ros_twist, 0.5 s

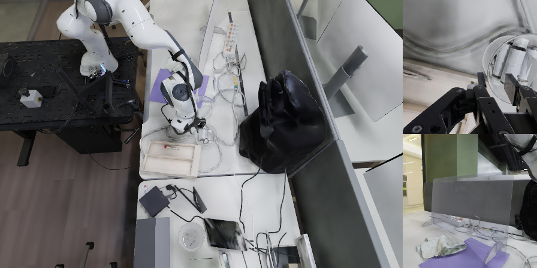R 509 -510 120, 11 4 -99, 99 9 12, 30. Camera 507 -1047 1150, 3 45 -89, 100 -7 0

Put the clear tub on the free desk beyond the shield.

twist: {linear: {x: 0.001, y: 0.000, z: -0.048}, angular: {x: 0.00, y: 0.00, z: -0.03}}
gripper: {position: 0.030}
